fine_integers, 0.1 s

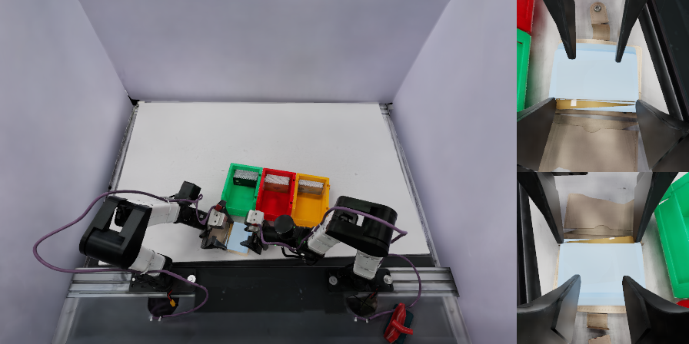R 137 55 33, 23 91 -36, 97 -24 0, 43. L 148 114 28, -18 -88 -45, -98 19 1, 85. Camera -169 17 957, 52 -1 -86, 0 -100 1
13714,5529,3269,-16818,-13146,-11593,4346,14803,11434,2778,13726,-16476,8307,8461

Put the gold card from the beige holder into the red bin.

13601,5045,2497,-17063,-13255,-11313,4439,15119,11506,2797,13588,-16555,8230,8020
